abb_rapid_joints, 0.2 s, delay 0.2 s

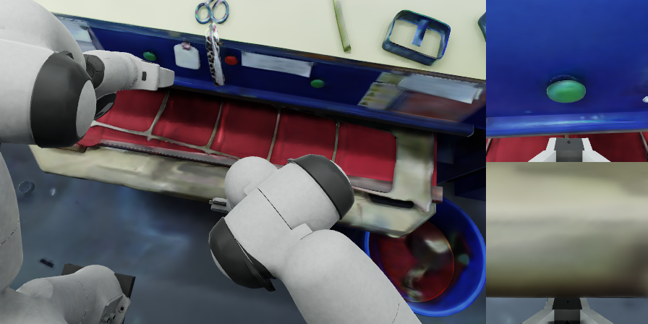R joints 50 72 -8 -117 -29 192 121, 295 0 -39, 3 0 -100, 1 -100 0, 0. L joints -13 45 24 -126 39 209 6, 599 339 229, 55 -1 -83, -4 -100 -1, 0. Camera 157 -25 1015, 28 5 -96, 18 -98 0
T_ROB_R: MoveAbsJ [50.2,72.0,-7.6,-117.4,-29.2,191.9,121.0], vmax, fine, tool0;
T_ROB_R: g_MoveTo 0.0;
T_ROB_L: MoveAbsJ [-12.9,45.0,24.4,-125.8,38.9,208.6,6.0], vmax, fine, tool0;
T_ROB_L: g_MoveTo 0.0;

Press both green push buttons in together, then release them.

T_ROB_R: MoveAbsJ [50.2,72.0,-7.5,-117.4,-28.9,191.9,120.9], vmax, fine, tool0;
T_ROB_L: MoveAbsJ [-8.3,44.0,20.1,-126.6,38.8,208.4,10.7], vmax, fine, tool0;
